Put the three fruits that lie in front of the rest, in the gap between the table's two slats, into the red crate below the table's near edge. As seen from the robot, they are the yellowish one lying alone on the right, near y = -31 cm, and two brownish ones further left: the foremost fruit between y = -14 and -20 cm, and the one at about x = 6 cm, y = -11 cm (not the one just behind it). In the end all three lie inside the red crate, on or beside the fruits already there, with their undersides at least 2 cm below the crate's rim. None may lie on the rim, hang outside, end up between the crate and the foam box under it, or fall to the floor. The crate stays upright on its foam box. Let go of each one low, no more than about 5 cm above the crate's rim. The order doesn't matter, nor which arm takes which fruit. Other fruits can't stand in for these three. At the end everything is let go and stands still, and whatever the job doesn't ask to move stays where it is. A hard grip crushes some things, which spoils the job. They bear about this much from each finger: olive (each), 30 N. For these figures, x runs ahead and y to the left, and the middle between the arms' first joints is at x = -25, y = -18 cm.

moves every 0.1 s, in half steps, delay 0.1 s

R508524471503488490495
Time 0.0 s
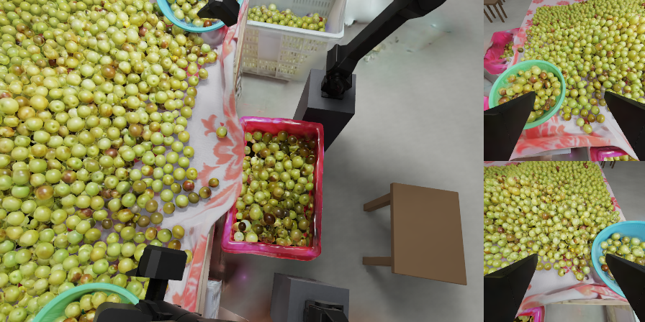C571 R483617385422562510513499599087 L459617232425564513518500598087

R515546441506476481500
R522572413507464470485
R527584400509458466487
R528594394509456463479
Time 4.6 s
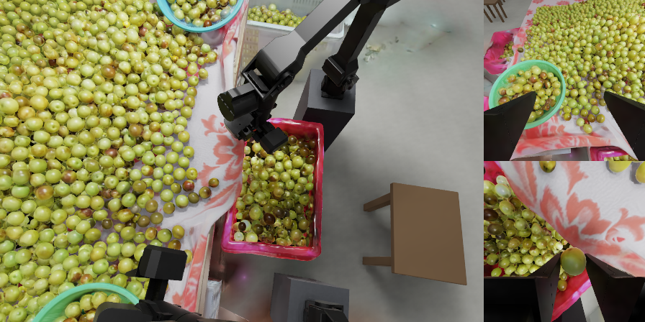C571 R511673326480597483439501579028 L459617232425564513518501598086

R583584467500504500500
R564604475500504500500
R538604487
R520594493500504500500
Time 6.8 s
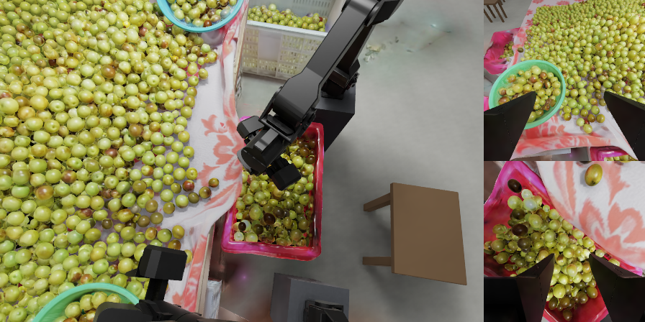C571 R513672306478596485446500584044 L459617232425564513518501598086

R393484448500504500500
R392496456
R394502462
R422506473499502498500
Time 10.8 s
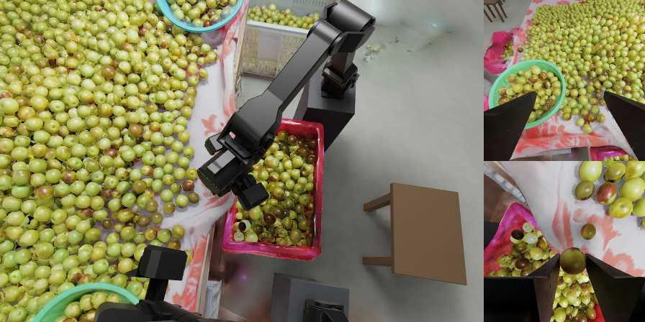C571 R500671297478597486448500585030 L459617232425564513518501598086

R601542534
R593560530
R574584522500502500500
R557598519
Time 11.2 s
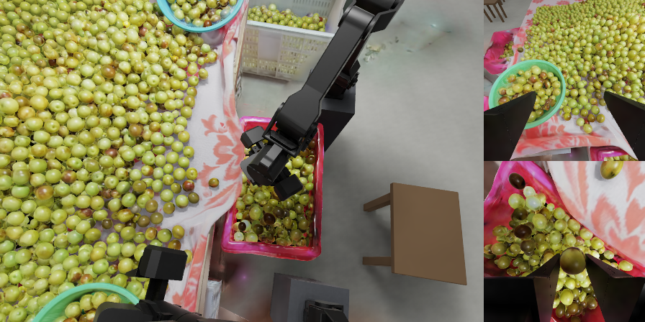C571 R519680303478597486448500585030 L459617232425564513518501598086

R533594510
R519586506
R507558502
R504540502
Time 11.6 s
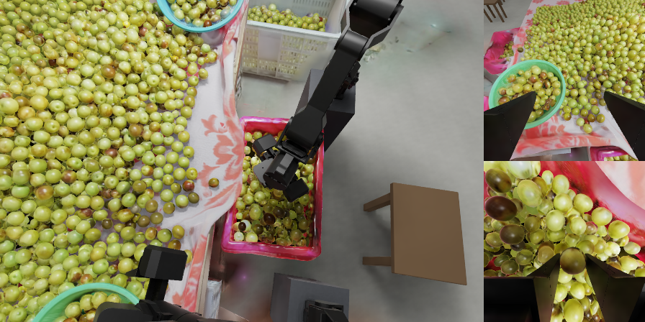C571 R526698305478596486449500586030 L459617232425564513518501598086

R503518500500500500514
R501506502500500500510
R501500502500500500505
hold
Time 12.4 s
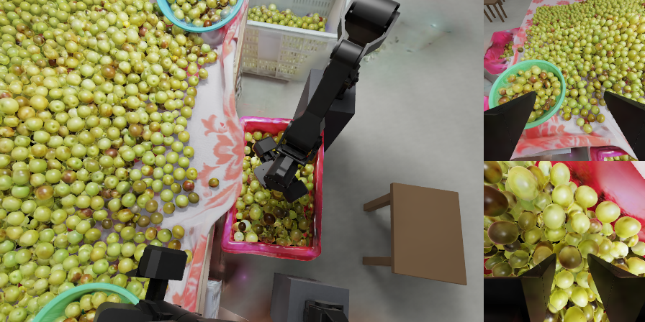C571 R526701306477596486449500586040 L459617232425564513518501598086

R498468501
R496434498
R487402492
R480390493
R454390485
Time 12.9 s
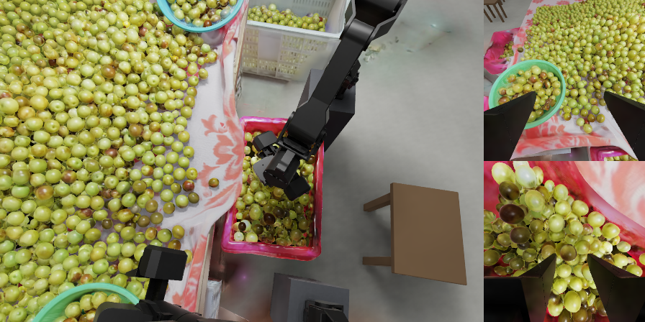C571 R524687305477596486449500586040 L459617232425564513518501598086

R434402482
R408430484
R394456485
R387484490499498498500
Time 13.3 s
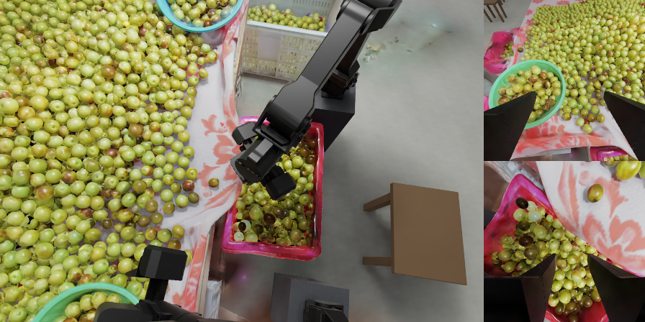C571 R509670301477596486449500586040 L459617232425564513518501598086

R390498493
R419506496
R448506497
R478504497
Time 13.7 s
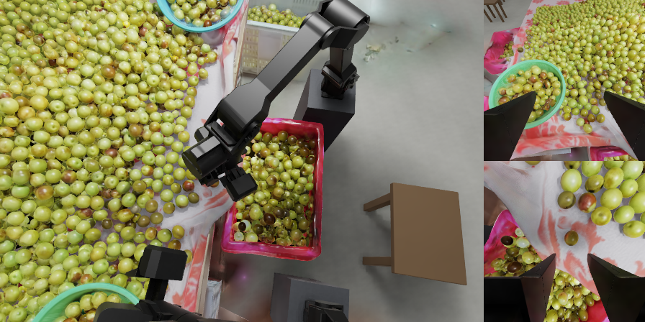C571 R490670300478596486448501586040 L459617232425564513518501598086

R494500499
hold
hold
R495524494
R490546490
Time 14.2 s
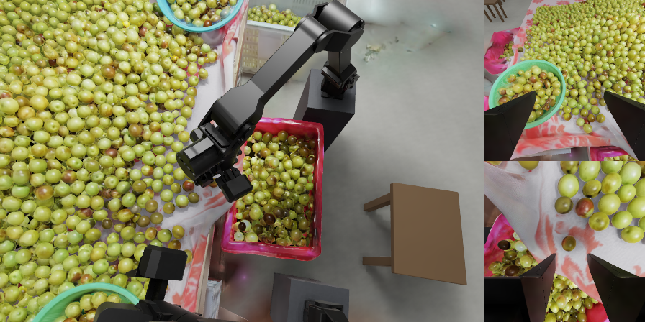C571 R488671300478597486448501586040 L459617232425564513518501598086

R489556488
R490552493503500500500
R494536495
R495524496
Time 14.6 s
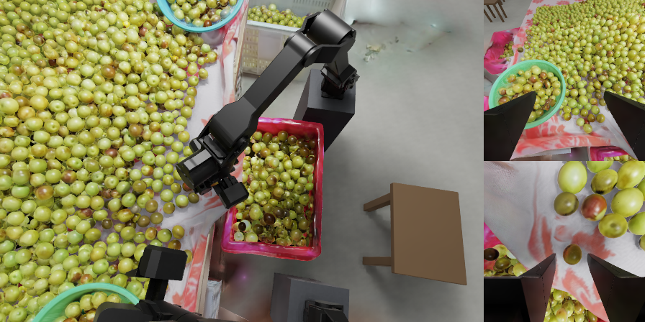C571 R486681298478597486448501585040 L459617232425564513518501598086

R496512498500500500495
R499508498500500500495
R500502500500500500494
R500502500500500500494
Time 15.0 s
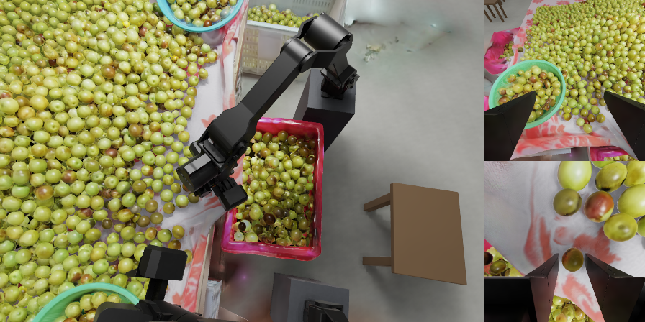C571 R486683298478597486448500585033 L459617232425564513518501598086

R500502500500500500495
R500500500500500500494
R501488502500500500495
R500472500500500500494
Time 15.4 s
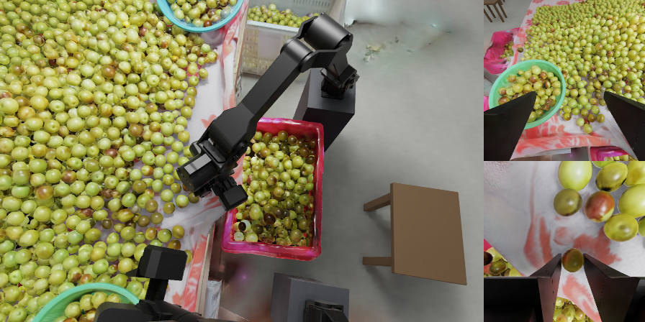C571 R486683298478597486448500585026 L459617232425564513518501598086

R504452499500500500494
R510442497500500500495
R506462498500500500507
R502486499
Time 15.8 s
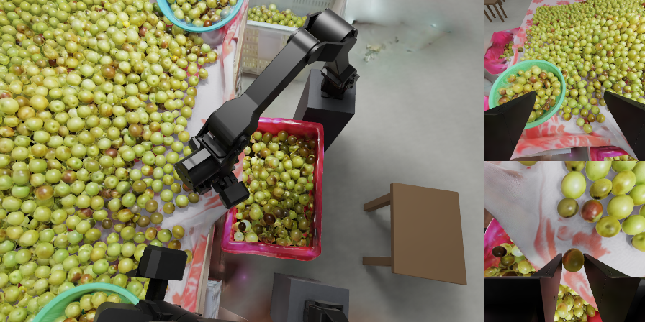C571 R487674297478597487448500585024 L459617232425564513518501598086

hold
hold
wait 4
R533498507
R565492516
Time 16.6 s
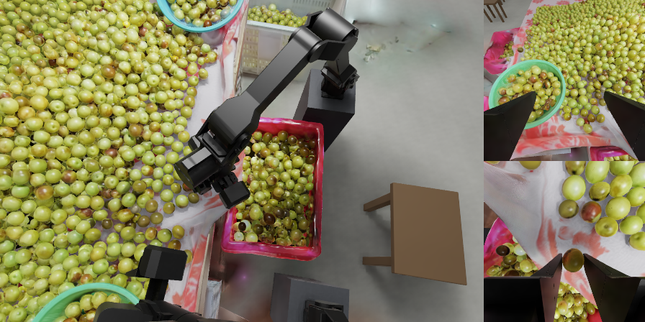C571 R488673298478597487448500585024 L459617232425564513518501598086

R598492524
R613494530
R620506532
R620516532
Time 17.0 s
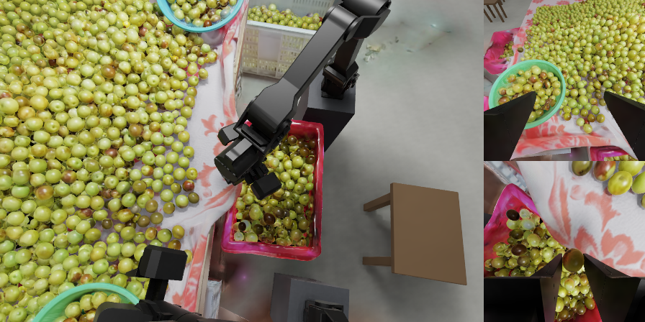C571 R507672303478597487448500585024 L459617232425564513518501598086

R613538530
R607554529497500500500
R586580525
R569598518
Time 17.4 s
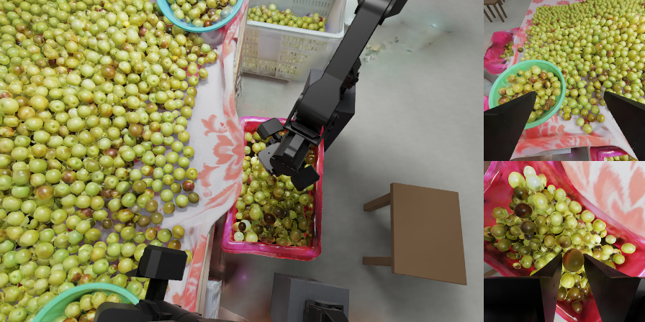C571 R530680309478597486447501585024 L459617232425564513518501598086

R541596511
R524590505
R507564502
R504542502
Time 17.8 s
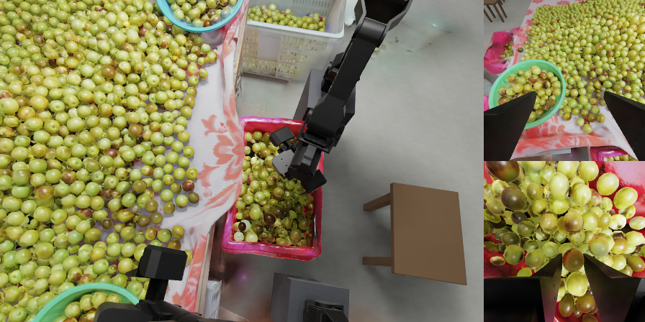C571 R538698311478596485448501585024 L459617232425564513518501598086

R500516500498500501514
R501504502500500500510
hold
hold
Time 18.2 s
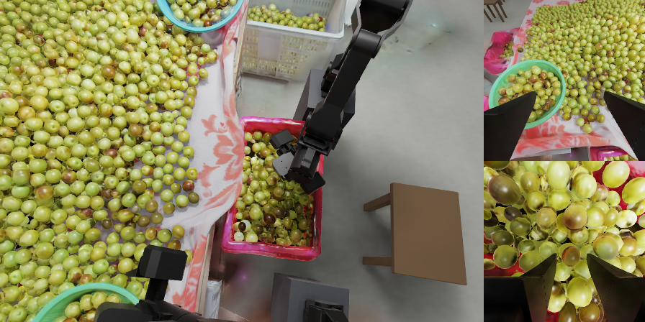C571 R538702311478596485448501585034 L459617232425564513518501598086

hold
hold
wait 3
R500474500
R500446500
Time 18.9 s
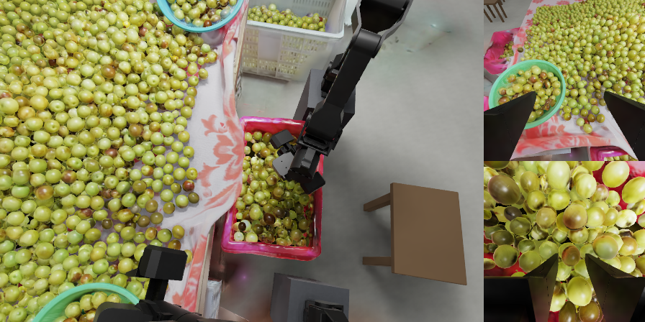C571 R538701311478596485448501585034 L459617232425564513518501598086

R500418500500500500516
R501406502500500500516
R499400498498500501539
R500404500500500500530
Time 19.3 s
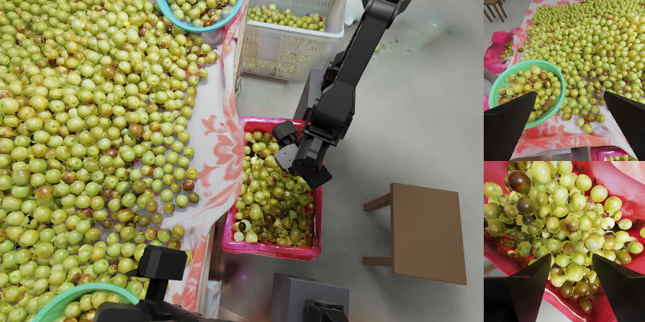C571 R538685311478596485448501585058 L459617232425564513518501598086

R501430502500500500523
R501456502
R500482500
R500492500
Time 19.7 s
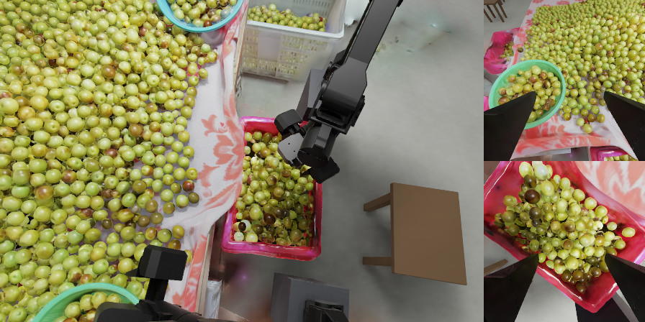C571 R538672311478596485448501585085 L459617232425564513518501598086

hold
hold
hold
hold
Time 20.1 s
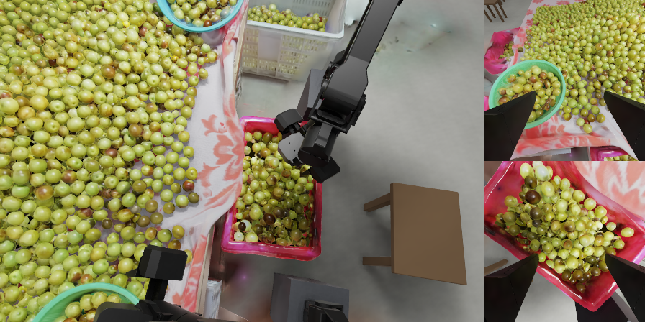C571 R538672311478596485448501585085 L459617232425564513518501598086

hold
hold
hold
hold
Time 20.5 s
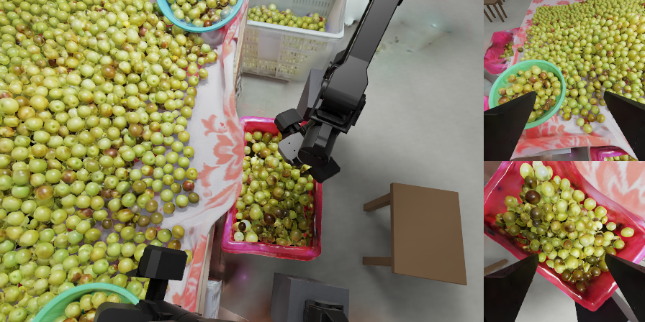C571 R538672311478596485448501585085 L459617232425564513518501598086

hold
hold
hold
hold
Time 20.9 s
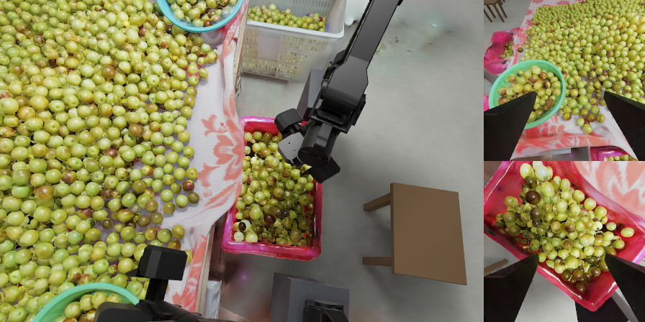C571 R538672311478596485448501585085 L459617232425564513518501598086

done
